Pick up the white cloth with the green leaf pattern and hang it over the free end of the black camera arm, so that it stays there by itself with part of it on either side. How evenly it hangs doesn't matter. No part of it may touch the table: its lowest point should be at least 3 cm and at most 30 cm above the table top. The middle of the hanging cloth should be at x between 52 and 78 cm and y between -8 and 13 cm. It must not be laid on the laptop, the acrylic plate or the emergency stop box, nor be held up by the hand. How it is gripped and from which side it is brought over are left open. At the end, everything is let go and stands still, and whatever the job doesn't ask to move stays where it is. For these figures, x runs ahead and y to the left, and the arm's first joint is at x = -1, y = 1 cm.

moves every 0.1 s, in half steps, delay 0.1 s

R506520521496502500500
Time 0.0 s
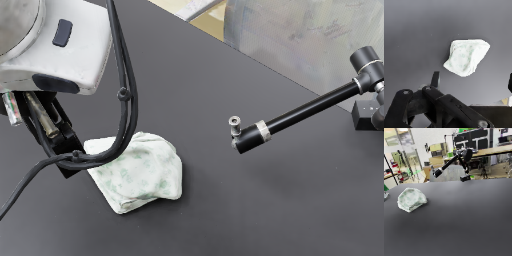C551 R464615340502596529445477580085e391522232

R511542541490502502500
R519560561487504501500
R521552560487504501500
R524556568485504501500
R528556573485504501500
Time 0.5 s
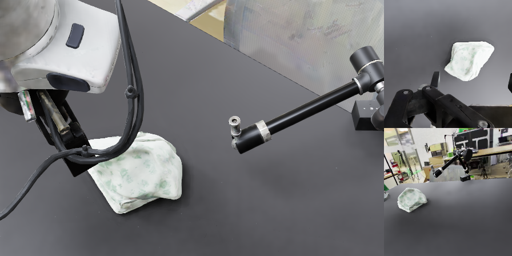C551 R465624346501597523446481582085e397518242

R533560580485506499500
R530550568487506501500
R533554569485506501500
R535556570485506501500
R536560578485506499500
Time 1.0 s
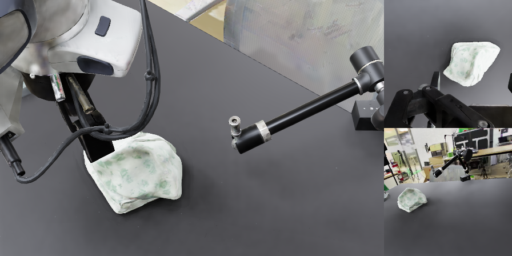C551 R468635357500599514448489585085e410515260

R532550567489504500500
R532554571487504501500
R532558573487506501500
R535564579485506499500
R527550565489506500500
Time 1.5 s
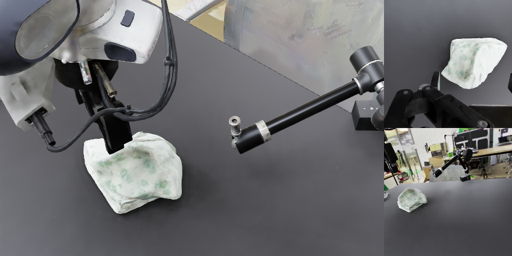C551 R471644366500600506450495586085e421517273

R526556563492504501500
R525558559492504501500
R524556557494504500500
R521552554496504500500
R517548549
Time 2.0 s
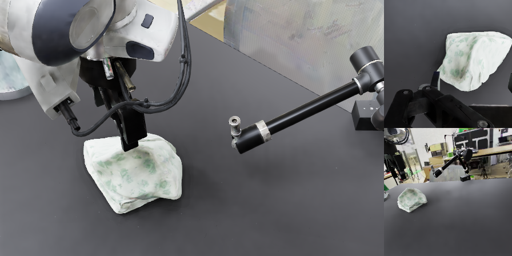C551 R474655374499600500451499587085e431521285

R514540542
R513532534
R513526527
R512520525
R513516523
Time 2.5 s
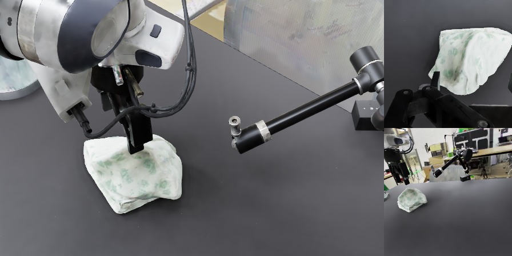C551 R475662378498600500451499587085e437526292

R512516521
R512516521
R512514519
R513508517
R512504515
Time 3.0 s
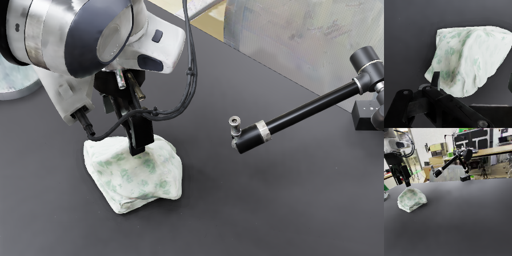C551 R475665380498600500451499587085e438527294

R513500512
R512498510
R512498510
R508498510
R505500507
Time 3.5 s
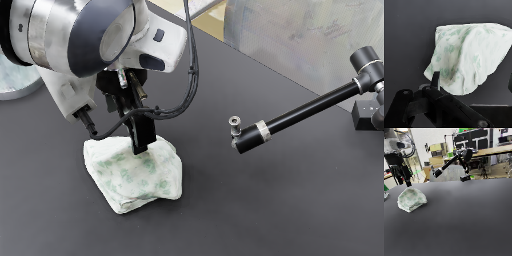C551 R476665381499600500452500588085e438527294

R501500504
hold
hold
hold
R502528499
R504558499
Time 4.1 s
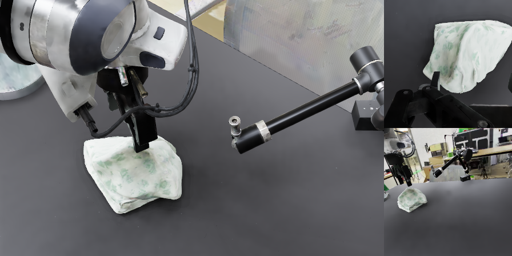C551 R477665382500600500452500588085e439529296

R504576499
R502586499
R500572500
R499556503
R500532504500502500479
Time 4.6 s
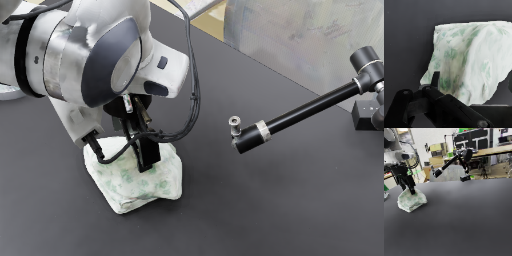C551 R477679381500600500452500588085e443533301

R501514504500502500479
R503504501500502500460
R503500497498500501460
R505504490498502501460
R503504486496500501460
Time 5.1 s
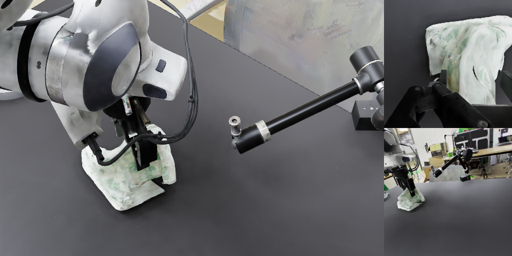C551 R477679384500600502452499588064e443535302

R502500484496500501460
R503500480496502501460
R504494477494502502460
R504488477494502502460
R504480477494502502460
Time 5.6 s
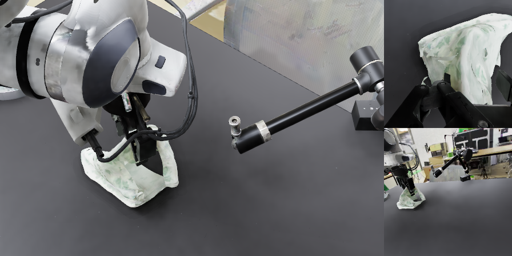C551 R477678384501600502452499588059e443534302

R504474477
R501468476494502502490
R501466474494502502460
R498466473495502504460
R496466472493502505460
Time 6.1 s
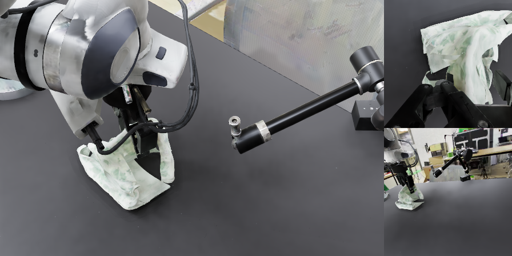C551 R478674385502600502452499588049e442533301

R494472472493500505460
R493478475495500504460
R491480482497500503465
R490482485498500505467
R490482485498500505467
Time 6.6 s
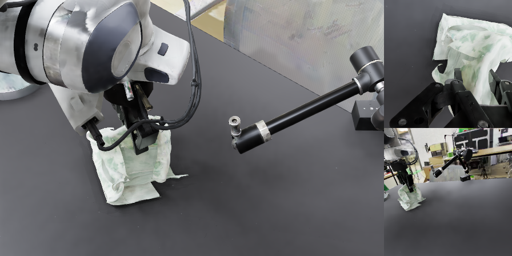C551 R478673383502600501453500588034e441532299

R490482485500500504467
R491482488
R490486491
R490492491
R492498495
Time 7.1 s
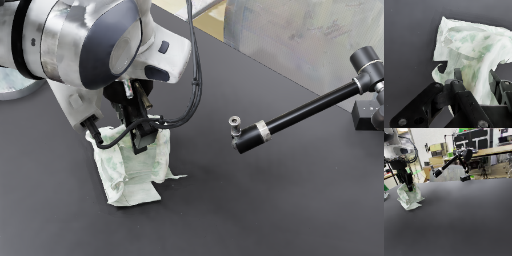C551 R477670381500600500453500588034e440530298

R495502498
R498504501
R501504504
R504502505
R504502505
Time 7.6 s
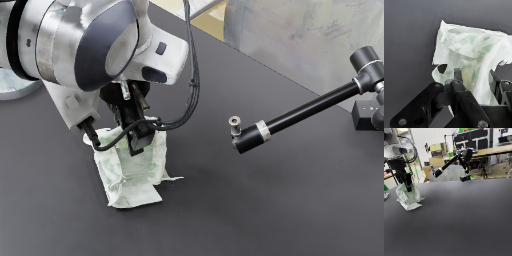C551 R477670381500600500453500588034e439529296

R502502506
R502502506
R502502506
R502502506
R502502506
R489466494
R478430481
R478402466502494499490
R484384446502486499490
R504384432508474499490
R524392422512462498490
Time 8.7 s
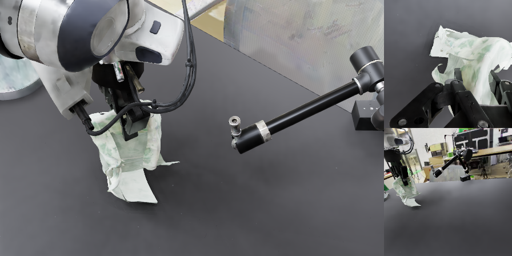C551 R475656380499600504448496585034e434524289

R539404418516454498490
R545412416516452498490
R546422420516450498490
R547430422518450497490
R550442423519448493490
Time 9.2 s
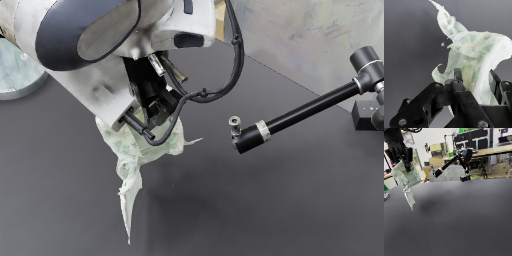C551 R486640368497599517425487565034e426518275

R552450422520450490490
R553460422519450488490
R556466423521450488490
R536476443514464492490
R537478445514464492490
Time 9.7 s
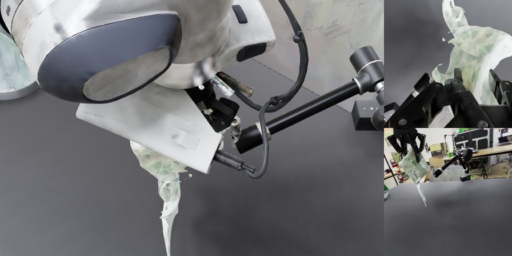C551 R497634357496596529408485536034e422516268

R546476442517462489490
R543474449513472491490
R556468440517472489490
R569462435518468486490
R584454429524462484490
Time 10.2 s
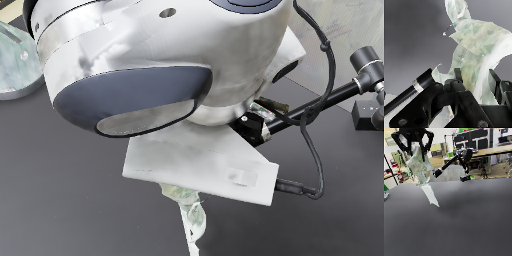C551 R501633351492593536402486512034e423516266

R595450429526460484490
R599446440528460483465
R604446453527460481464
R588456477528460478467
R563474502526458477467
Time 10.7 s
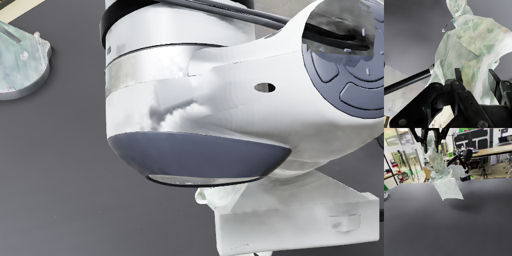C551 R516626340491586550401498484034e426516264

R548486520526456477467
R543492528524456478490
R545492532526456477490
R548490535526456477490
R548490535526458477490
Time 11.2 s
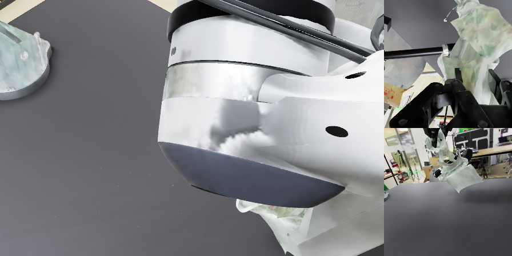C551 R523623344489578561410519460034e431517266

R545492532522462479490
R539494528518470485490
R533496524515474488490
R528496522513478489490
R526496518512480491490
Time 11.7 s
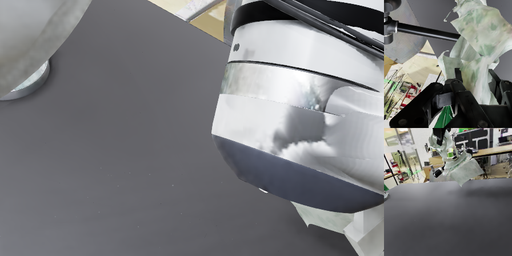C551 R528621349487572568423535447034e437519269

R523496515510482492490
R523496515510482494490
R523498515510482494490
R520500512509486495490
R516502507506490498490
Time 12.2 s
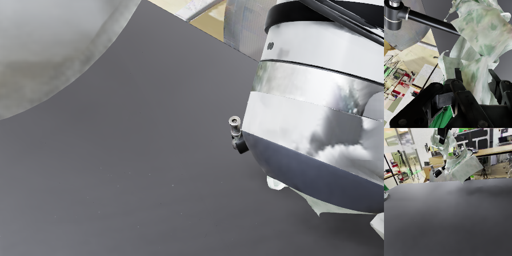C551 R531620352484568571431544442034e441520271

R510502505503494501490
R508500503
R505500502
R505500502
R506502500
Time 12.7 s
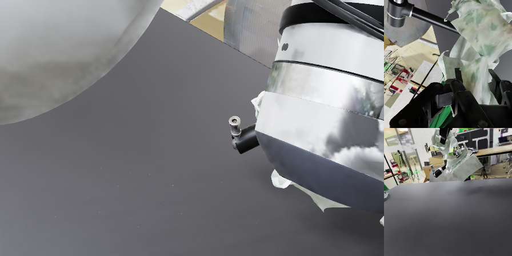C551 R532620353483568572432544441034e442521272

R506504500
R502504499
hold
hold
hold
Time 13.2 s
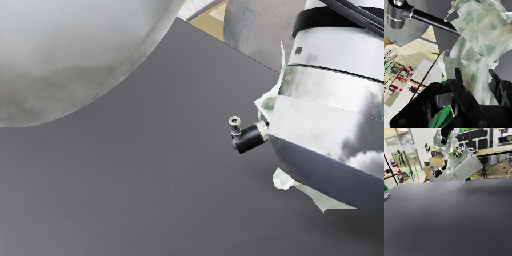C551 R533620352482567571432544441034e443521272

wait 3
R491508527500500496490
R485518555501500491490
R480526576500502489490
R487548584498502488490
R492566580495504487490
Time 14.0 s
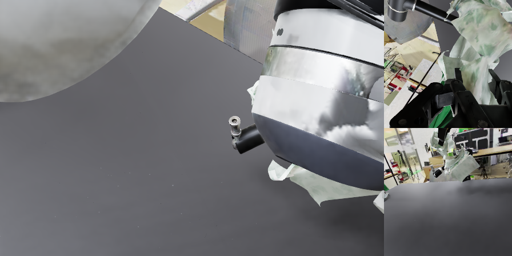C551 R530622362483568572434547441034e444522275

R501570564495504487490
R507568562486506482490
R509560563479508478490
R509548567470512471490
R505540569463514469490
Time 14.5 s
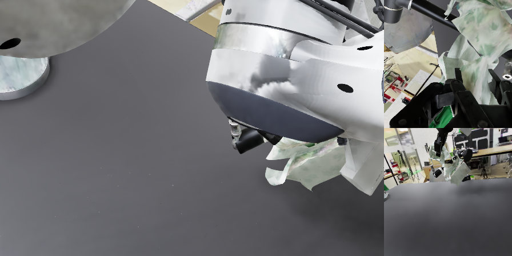C551 R529634374492575565439548437034e444525282

R504532561456518470490
R507528551456520470490
R518530540456522470490
R520532535458524469490
R525532531460526468490
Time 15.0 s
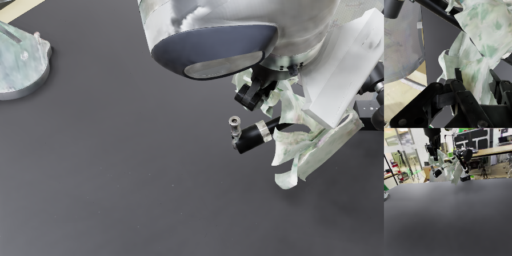C551 R527639382512591540441539429034e440527291

R530534529460528468490
R533534526462528468490
R538536522462528468490
R543538518462530468490
R546538512462528468490
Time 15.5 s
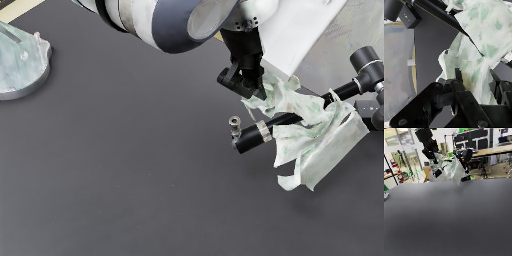C551 R528644385532594513437531429034e434531303

R544532509471524475490
R546530504475520475490
R545526500479518478490
R544524498481516479490
R545526495481516479490
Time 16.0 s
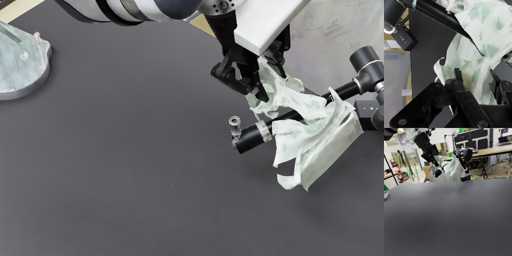C551 R530647387543590493432527431034e429539314

R545526494481516477490
R545528494479516478490
R542524492485512482490
R538520492491510487490
R535516491494506490490
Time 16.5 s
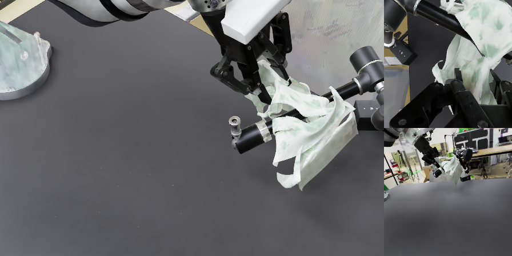C551 R533650388549585482430526434034e426545320

R532514488497504493490
R530512489497504493490e517510504
R527510487498502494490
R525510488
R522508490
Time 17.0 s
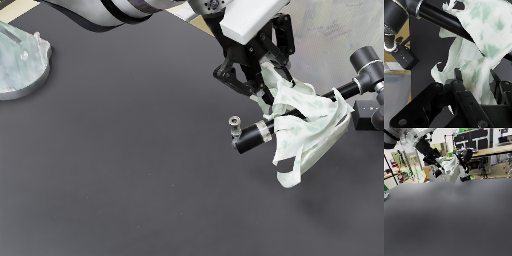C551 R534651388552583480430527434034e427547321

R520506490
R516506492
R514504492
R512504493
R510504494
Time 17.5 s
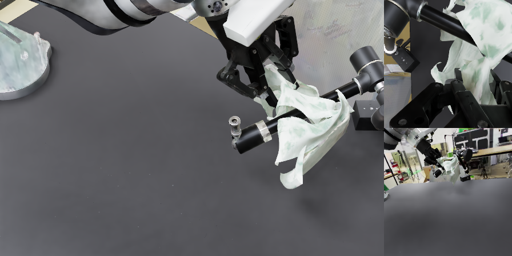C551 R535651387552583480430527434034e427547322

R509502495
R509502495
R507502495
R505502496
R503500497
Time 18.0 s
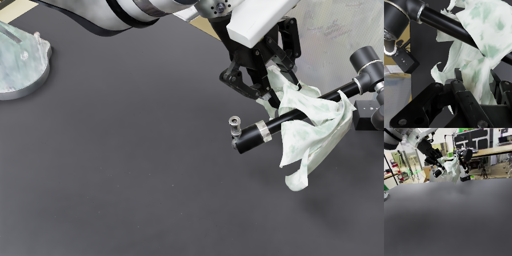C551 R536651387552583480430527434033e428547321

R503500497
hold
hold
hold
hold
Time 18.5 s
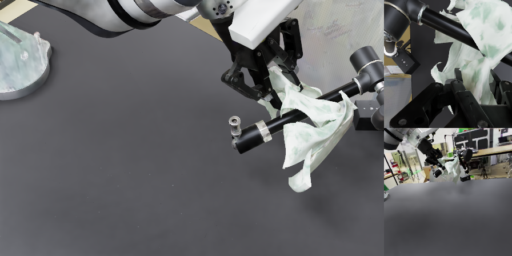C551 R537651386552583480430527434033e428548321

hold
hold
R497498499
R496498500
R496498500
R496498500500500500530
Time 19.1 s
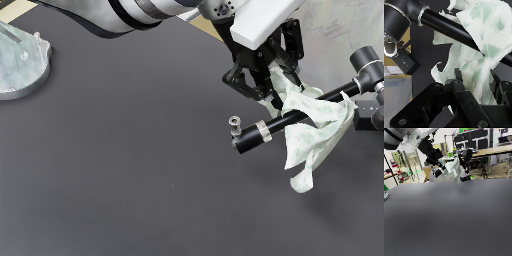C551 R537652386552583480430528434033e429548321

R496498500500500500530
R496498500500500500530
R491500504501502502523
R483500511503500501514
R481500512501500502506
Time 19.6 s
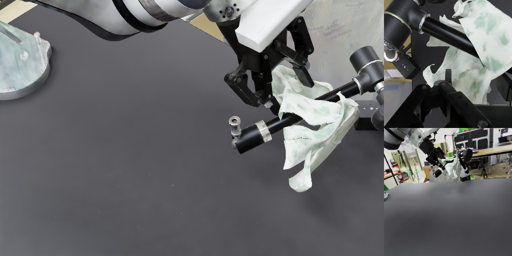C551 R539651385552583479430528434064e429548321

R482500509
R485502506
R490502502
R495502498
R496502495
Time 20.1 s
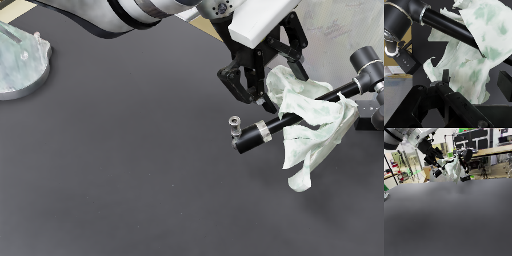C551 R537651387552583480430528434063e428547321

R499502496
hold
R484474504
R470448511
R455418517
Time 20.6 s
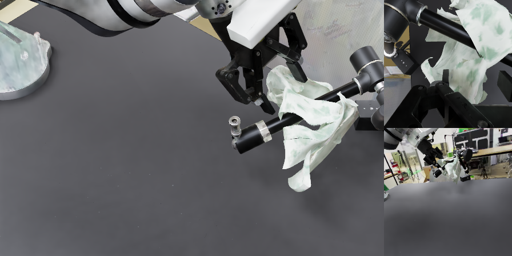C551 R534648387551584479429527435063e427545319

R450396519
R458398514
R469408510
R488440502
R502468499498498494500
